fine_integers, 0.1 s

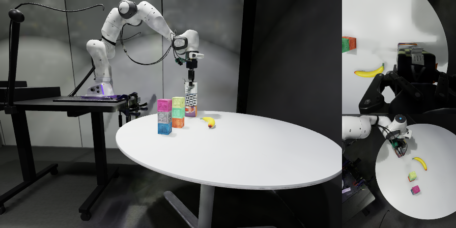R 654 -97 216, 0 0 -100, 18 98 0, 73. Camera 582 -1221 245, -6 98 -20, 100 6 0
65377,-9672,21623,2806,31284,1,7336

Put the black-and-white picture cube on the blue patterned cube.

65393,-9629,21625,2801,31285,6,8342
